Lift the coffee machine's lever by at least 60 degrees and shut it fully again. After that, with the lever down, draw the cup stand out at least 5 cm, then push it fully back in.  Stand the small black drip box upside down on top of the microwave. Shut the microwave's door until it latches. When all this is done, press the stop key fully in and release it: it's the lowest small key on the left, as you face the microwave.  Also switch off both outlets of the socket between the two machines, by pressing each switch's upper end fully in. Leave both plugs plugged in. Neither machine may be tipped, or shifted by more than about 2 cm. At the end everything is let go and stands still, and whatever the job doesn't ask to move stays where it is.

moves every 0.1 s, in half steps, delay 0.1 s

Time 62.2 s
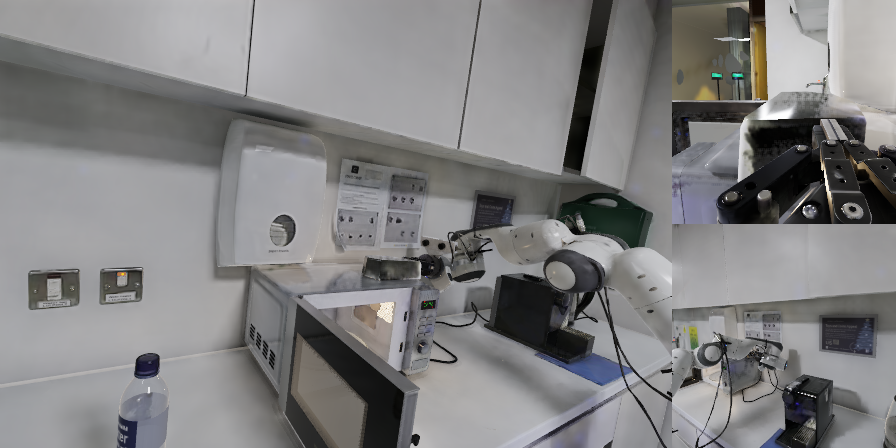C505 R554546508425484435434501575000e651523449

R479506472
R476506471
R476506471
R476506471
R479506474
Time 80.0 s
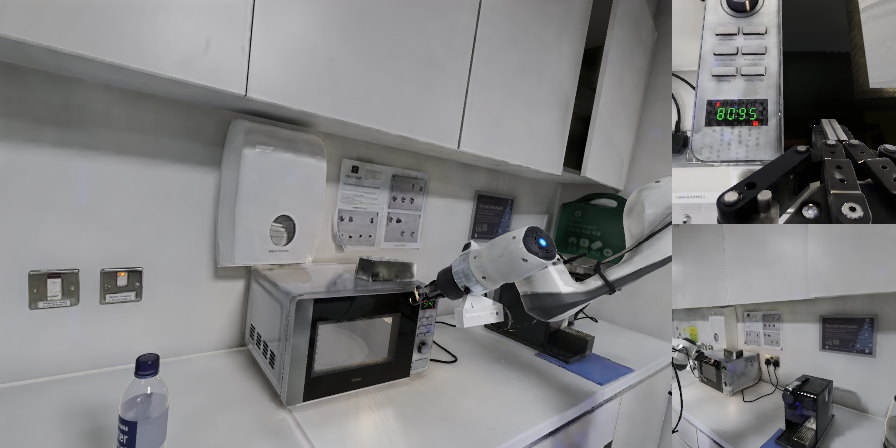C505 R553562458459559570414500449000e685486386

R461494549
R462494547
R462494547
R460492552
R459492556
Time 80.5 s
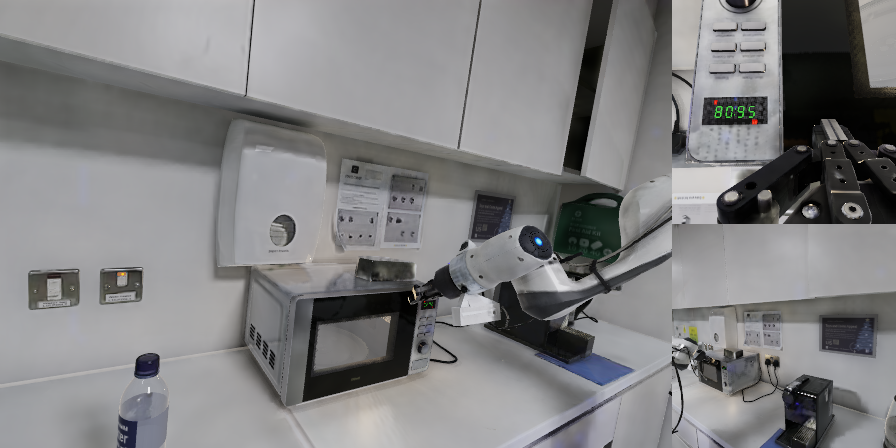C505 R552562459459559570414500449000e684486387

R457492561
R455492567
R500500500500500500500
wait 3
R517510483503498501500
R535518467
R547544471
R550562481
R549572494503496503500
R545580506
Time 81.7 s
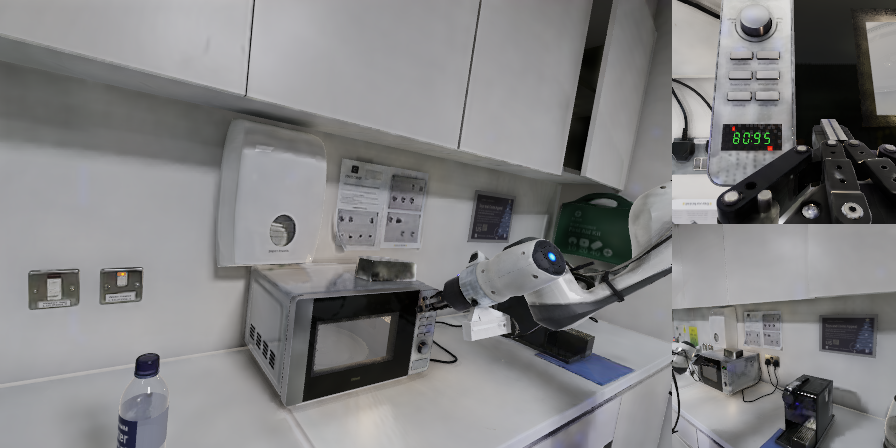C505 R558569457459558571414501449000e686486384

R541580512
R535574512
R522560507
R504550511
R491540516495498504500
